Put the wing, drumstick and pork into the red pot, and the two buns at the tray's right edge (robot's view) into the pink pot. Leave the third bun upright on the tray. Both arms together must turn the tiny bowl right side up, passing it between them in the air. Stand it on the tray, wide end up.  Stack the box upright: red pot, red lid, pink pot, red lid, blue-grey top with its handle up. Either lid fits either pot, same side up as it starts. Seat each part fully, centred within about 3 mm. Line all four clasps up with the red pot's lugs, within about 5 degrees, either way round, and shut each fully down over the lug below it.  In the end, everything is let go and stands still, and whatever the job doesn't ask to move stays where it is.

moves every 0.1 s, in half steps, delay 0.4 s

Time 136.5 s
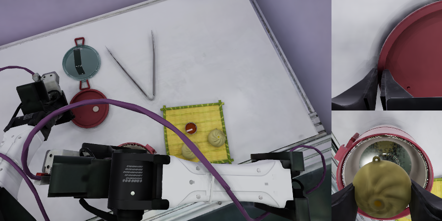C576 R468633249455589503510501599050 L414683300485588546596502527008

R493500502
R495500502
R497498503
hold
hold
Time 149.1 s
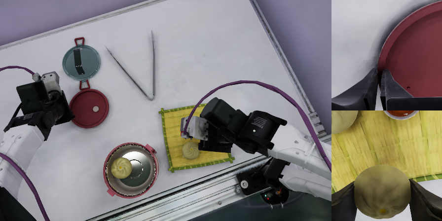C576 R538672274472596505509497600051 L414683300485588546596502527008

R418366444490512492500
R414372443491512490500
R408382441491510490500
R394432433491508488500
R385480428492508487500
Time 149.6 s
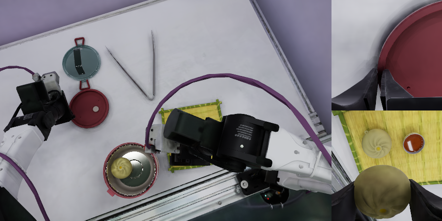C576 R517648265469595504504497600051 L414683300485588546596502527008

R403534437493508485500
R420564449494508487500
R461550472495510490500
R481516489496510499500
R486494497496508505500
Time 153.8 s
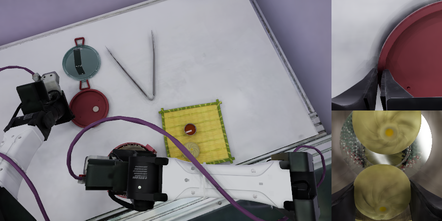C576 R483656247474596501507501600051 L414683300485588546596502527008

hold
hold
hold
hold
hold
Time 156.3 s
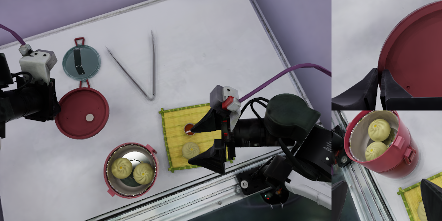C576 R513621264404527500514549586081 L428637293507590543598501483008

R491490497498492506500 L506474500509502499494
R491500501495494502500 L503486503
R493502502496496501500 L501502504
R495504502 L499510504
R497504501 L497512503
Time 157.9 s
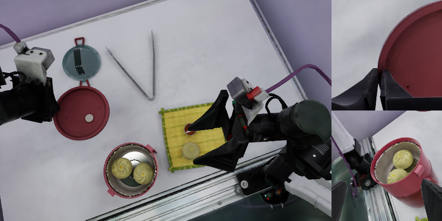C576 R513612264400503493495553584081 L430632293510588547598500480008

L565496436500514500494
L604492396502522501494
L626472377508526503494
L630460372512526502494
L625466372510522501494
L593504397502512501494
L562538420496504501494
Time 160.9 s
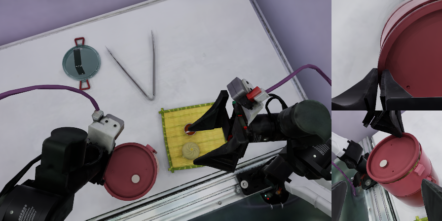C576 R513612263400503493495554584081 L464640260520588542590500456008

L505496498
L503498499
hold
hold
hold
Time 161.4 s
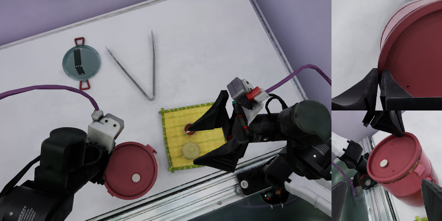C576 R513612263400503493495554584081 L464640260521587543590500455008

hold
hold
L500506500
L499512502
L499514502
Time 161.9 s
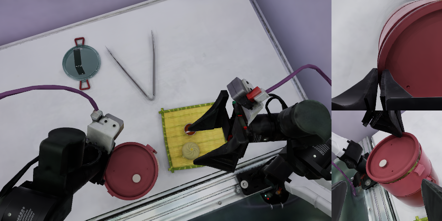C576 R513612263400503493495554584081 L464640260523587543589499455008

L499516502
L499514502
L499510502
L499506502
L499506502
L500506500
L498506499497500501514
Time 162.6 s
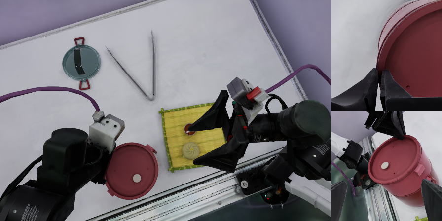C576 R513612263400503493495554584081 L464642260523587543589499455008

L498506499497500501512
L498506499497500501510
L498506499
L498506499
L500504500
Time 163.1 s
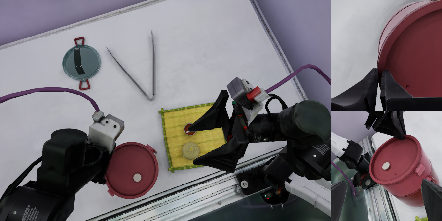C576 R513612263400503493495554584081 L465642260523587544589499455013

hold
hold
hold
hold
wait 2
L497472503
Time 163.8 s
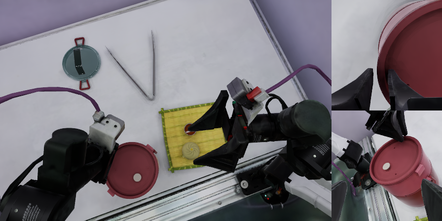C576 R513612263400503493495554584081 L465643260523587543589499455019

L496444505
L479422541506492500505
L460412573511484500505
L438438605515476501509
L427464623515474501506
L425492635517476500510
L426502652523474500507
L427508661530476500511
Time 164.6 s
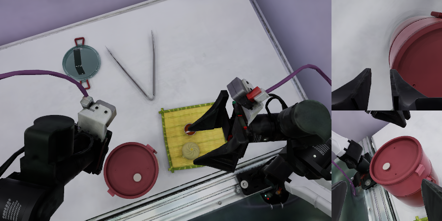C576 R513612263400503493495554584081 L461632269521585549592500461024

L429512666534474499507
L428514670538472501510
L427516674538470501506
L424516675540468501510
L422516676540466501506
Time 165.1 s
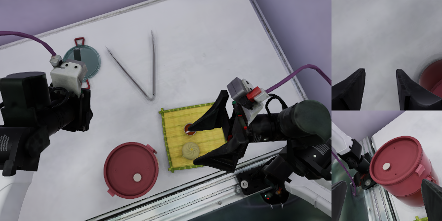C576 R513612263400503493495554584081 L446637293511583555598501479038

L419518673540466501510
L417516672540464501506
L424508651535468502507
L434498629534472501500
L455480586527480503500
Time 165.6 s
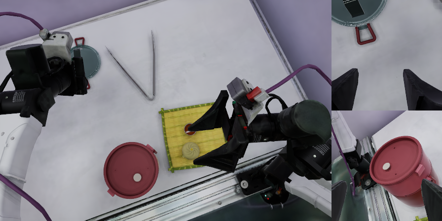C576 R513612263400503493495554584081 L434649321501576565600502496052

L471464553522486503500
L482456532518490502500
L487454525516494503500
L488458521514494503500
L489460519512496502500
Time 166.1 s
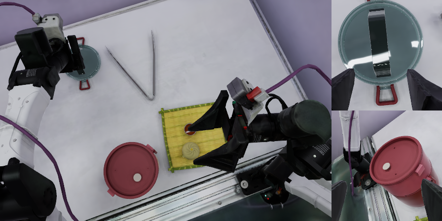C576 R513612263400503493495554584081 L423659342491568573599501511059

L490466518512496502500
L492478510508498501500
L495490502
L496496499
L497498497
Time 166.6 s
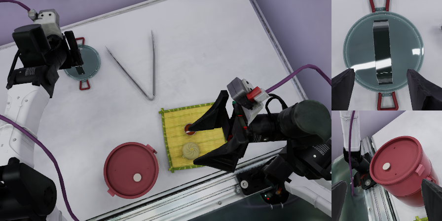C576 R513612263400503493495554584081 L422656345489564576599501513059

hold
hold
hold
L503498497
hold
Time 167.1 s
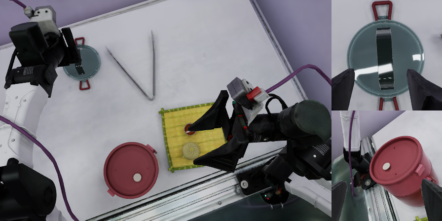C576 R513612263400503493495554584081 L421654346488562577599501515059

L503498497
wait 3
L503524510496498501493
L503548522494494500493
L503572533490492499487
L503598541488490498492
L503612529485490499494
L506610513487494500500
L508588507494496500500
L507572509
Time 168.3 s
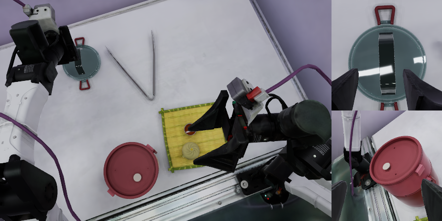C576 R513612263400503493495554584081 L419656349486562577599501517048

L506562506
L507558505
L508552503494500500500
L508548501494500500500
L509548499492500499500
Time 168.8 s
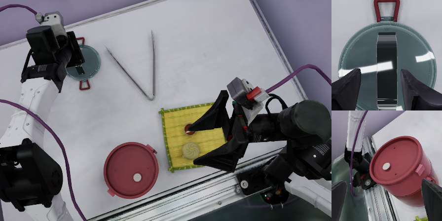C576 R513612263400503493495554584082 L419668351484565575598501520045

L509548499492500499500
L507546498492500499500
L505528498
L502504501
L499488502
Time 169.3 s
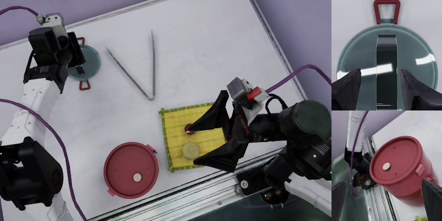C576 R513612263400503493495554584082 L419670351484564575598501520045

L499486504
L499486504
L499486502
L499486504
L499486502
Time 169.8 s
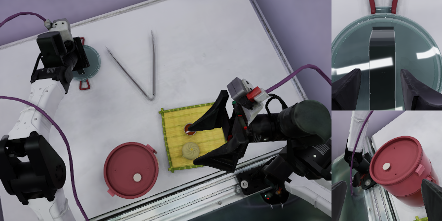C576 R513612263400503493495554584082 L420676351484567572598502520045

L499488502
L499488502
L499488502
L499488502502500501460
L499490502502500501460
L500494500500500500467
L500494500500500500477
L500494500500500500477
L500494500500500500477
L500494500
L500494500
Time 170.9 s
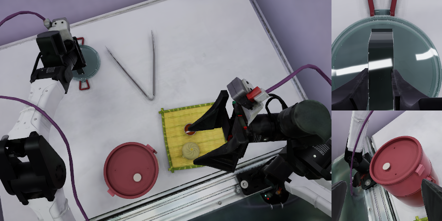C576 R513612263400503493495554584082 L420676351484567573598502520024

L500494500
L500496500
L500496500
L500496500
L500496500
L500496500
L500496500
L500496500
L500496500
L500496500
L499496502
L500466500
L501438498
L523414466502510501490
L541398438504518501490
L565398398504528501490
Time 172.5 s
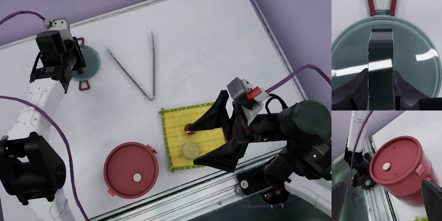C576 R513612263400503493495554584082 L420675351484568572598502520025

L583410378500538500490
L594426372497544501490
L592434375496544501490
L591440373491544501490
L590442370489544500490
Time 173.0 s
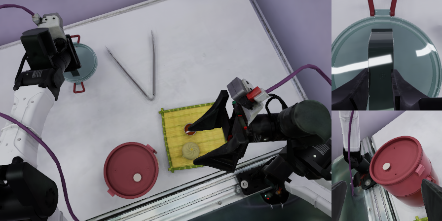C576 R513612263400503493495554584082 L424657340487566574599502516025

L589444368487544502490
L588448363485544501490
L589458360483546500490
L591470356480546502490
L594490351478548503490
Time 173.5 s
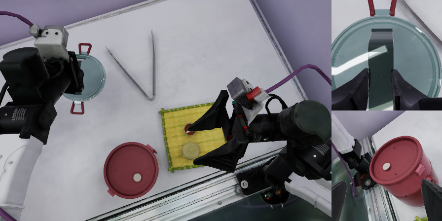C576 R513612263400503493495554584082 L441633317503562579600502495025

L598504348478548503490
L600532342477550505490
L598552341477548505490
L596584347477548505490
L591602356479544505490
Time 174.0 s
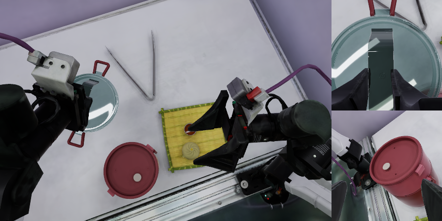C576 R513612263400503493495554584082 L458612290521559578596504471025

L567620398481532506490
L544624439483518507490
L522594486487504506490
L512560515492498506490
L512528525
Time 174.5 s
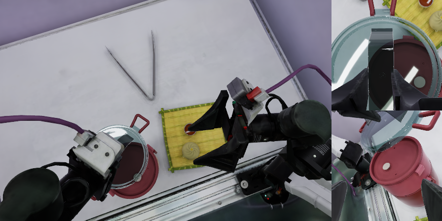C576 R513612263400503493495554584082 L477616258544562565582503442025

L514520526
L514524522
L514524520
L511524517
L507522509
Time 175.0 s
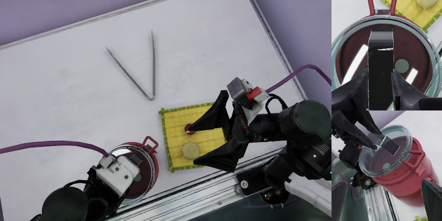C576 R513612263400503493495554584082 L479627251545566561579503438025

L504514501
hold
L501494498
L501496498
L499496497
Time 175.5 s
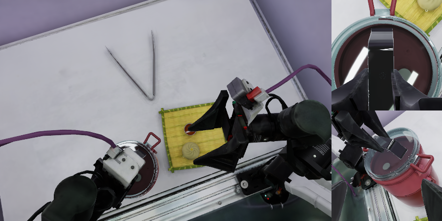C576 R513612263400503493495554584082 L481630254544567559579502438025

L499496497
L499496497
hold
hold
hold
L501506496499502497490
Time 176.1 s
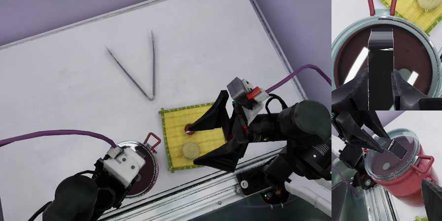C576 R513612263400503493495554584082 L481630254544567559579502438025

L504512495
L505512493
L506510496
L504508499
L504510501
L504514501
L504516499
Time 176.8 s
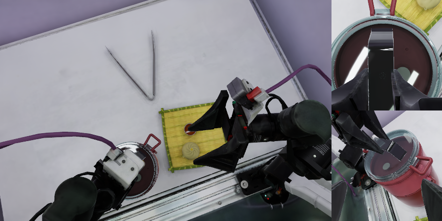C576 R513612263400503493495554584082 L481631253545567559578502438025

L504510501
L504506501
L504504501
L504504499
L503504499
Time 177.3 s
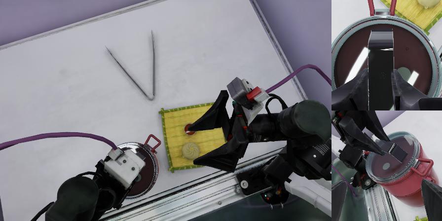C576 R513612263400503493495554584082 L481632253545567559578502438025

L503504499
L503504499
hold
hold
hold
hold
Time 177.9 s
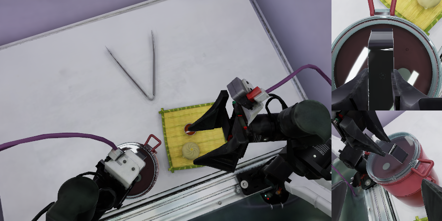C576 R513612263400503493495554584082 L481633253545567559578502438025

L500500500498500499517
L500500500498500499517
L500500500498500499516
hold
hold
hold
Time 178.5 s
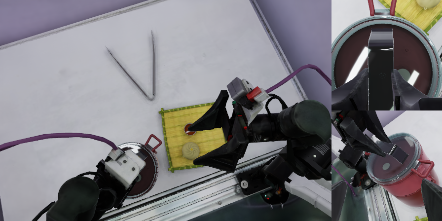C576 R513612263400503493495554584082 L481633253546567559578501438031

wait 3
R480512508516484491500 L499476497
R461520516530470481500 L497448497
R438530525548452470491 L476418483500500500500
R429546528558440461491 L454404467
R431558516566432457488 L417426433500500500512
R442562509570426459494 L392448409501502503512
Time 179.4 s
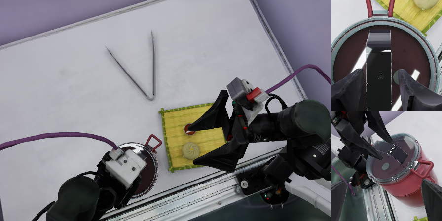C576 R512612264400504491494551586082 L482632253547567558578500437040

R448562503570424457491 L386510395501506504515
R454572503567422454494 L398556390499512504507
R475582498556436456494 L438590411494520504507
R498586493544448460500 L474604429491526501500
R524568485526468469500 L509572455492532497500
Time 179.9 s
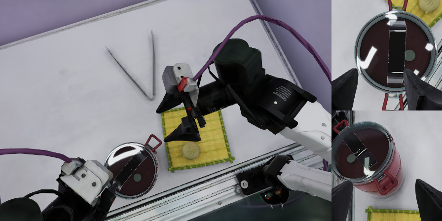C576 R494617273412533467473522594067 L469615248544562565582501443053

R528536486514480479500 L521536469499530497500
R524514487505488487500 L521510482503522499500
R517506487501492492500 L518508485501516498500
R511506487498494493500 L515510486499512497500
R511508487496496492500 L513510488497508497500
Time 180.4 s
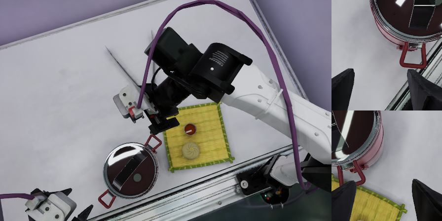C576 R486629276434561456446502584061 L454627236541563565583502445060

R509506486496498494500 L510510489497506497500
R506504489495498496500 L507508492
R502500494 L504504495
hold
hold
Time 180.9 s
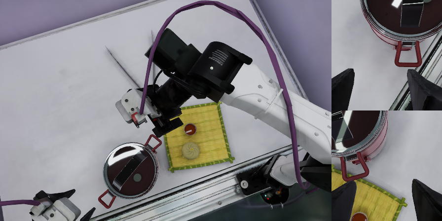C576 R489630275437564456443501582061 L456627235546562563580503439060

R496496499
R496496499
R496496499
R498496499
R498496499
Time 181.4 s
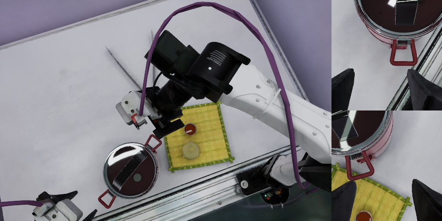C576 R489631274439565455443504582061 L457628234547563562579502438060

R498498499
R498498499
hold
R494516492499502502500 L504518508
R492536487499506502500 L510536514
R495552485 L507550515
R500554489 L498550518503494503500
R500532500505504504500 L485540520505490504500
R502520507506504506500 L483532519506490506500
R504516506506504506500 L483526517506492506500
R509520505507504505500 L484526516506492506500
R509512503505504504500 L485518514506494506500
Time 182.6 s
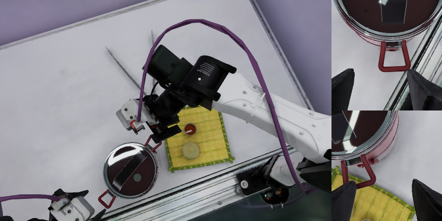C576 R488641272440565453443507582061 L460636233551563558576498435060

R509502505505504504500 L485510514504494506500
R509492505505504504500 L485500514506494506500
R509490503504504501500 L487498514505494504500
R512492502 L487500512505494504500
R512492502 L487500512505494504500
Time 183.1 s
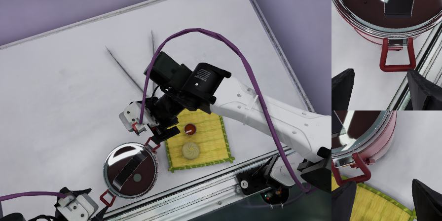C576 R488646272439564453443505582061 L460642233550563559577499436060

R512494502 L490500509505496504500
R509496503 L493500508
R505502504 L494500504
R503508503 L495500502
R501508503
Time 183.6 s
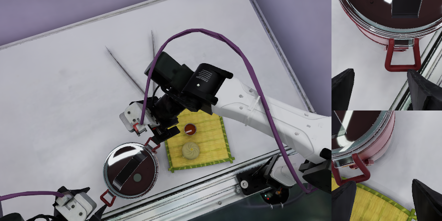C576 R488645272438563454443503582061 L459642234549562561578500438060

R501508503
R499504502
hold
hold
hold
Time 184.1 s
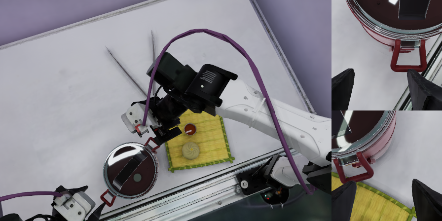C576 R489644272437564455444503583061 L458642235547562563579502439060

L499496497497504501500
L494492498498508499500
R496508501500496500500 L499500502498508499500
R493512502500494500500 L509504505499508497500
R488518498 L523508506499510496500
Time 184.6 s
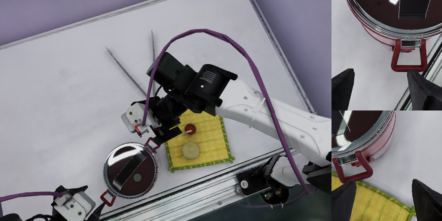C576 R489644272438564456444503583061 L458642235547562563579503439060

R486524493 L526514511501506496500
R483522488 L520520515
R481522487 L516520520
R479526480 L512516525501494496500
R478528478 L514514528501492496500
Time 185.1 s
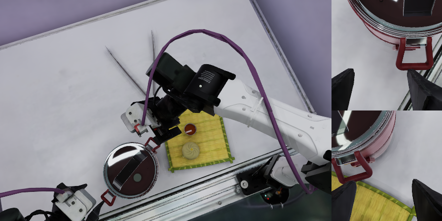C576 R488645272438565455444504583061 L457643236548564560577503436060

R481524481 L509508524501492496500
R486518485 L506502519501494496500
R491516490 L502498513501492496500
R493514491 L501500509499494496500
R493514491 L501498509499496496500
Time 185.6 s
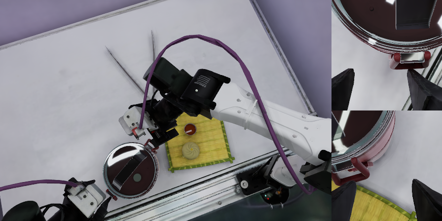C576 R486648271438564455443502582061 L461648238549564559575503434060

R493514491 L501498509
R494514492 L503498510
R496510494 L502498507
R500504500
hold
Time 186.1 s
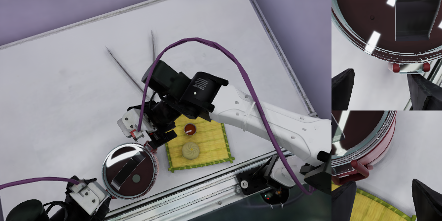C576 R486648270438564455443502582061 L461648239549563560576503435060

R500496500
R500496500
R500496500
R500496500
R500496500
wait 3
R514494513 L490494486
R529490527 L479492474
R552492516488502517507 L467494450496512505511
R571492502477504534507 L465498424489526513511
R591492475466506554514 L473500408482540515519
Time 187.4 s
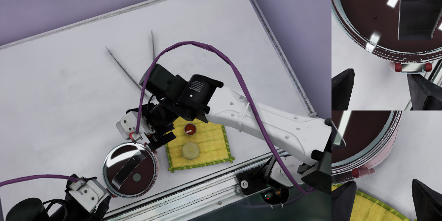C576 R485650269439565454442503582061 L461648240549563560577501436060

R586472460466508573509 L484506399476550515511
R564456463469506578512 L509508412478546507508
R549450468474504576506 L527500429487540502500
R517446487484498558505 L537492449494530498500
R502452494492496540500 L533488461495520496500
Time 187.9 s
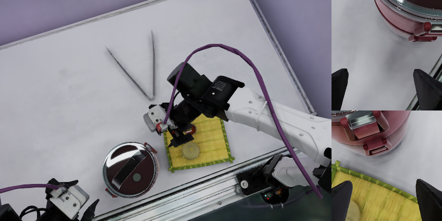C576 R499656269431553451448510585073 L449647236544567560578506437077

R490452505502494526500 L528486468495514496500
R492466504503496516500 L525486471493510495500
R500482500501498509500 L524488473492506493500
R503488499 L522494474490502492500
R503492499 L519500477490502492500
